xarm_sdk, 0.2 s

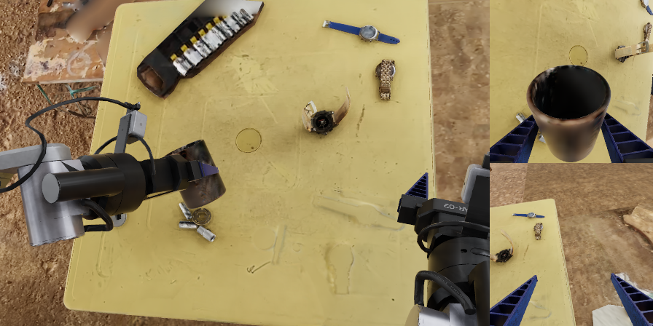R 440 -203 166, 80 16 -57, 18 -98 -2, 103. L 326 196 99, 49 -22 -84, 41 -80 44, 75. Camera 209 -135 857, 20 32 -93, 40 -89 -22
right.set_servo_cartesian([439.8, -203.0, 166.1, -178.1, -55.0, 8.7])
right.set_gripper_position(850)
left.set_servo_cartesian([326.5, 196.2, 98.7, 152.4, -17.6, 36.3])
left.set_gripper_position(614)

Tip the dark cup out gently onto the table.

left.set_servo_cartesian([331.9, 202.9, 99.2, 152.0, -22.7, 34.3])
left.set_gripper_position(478)
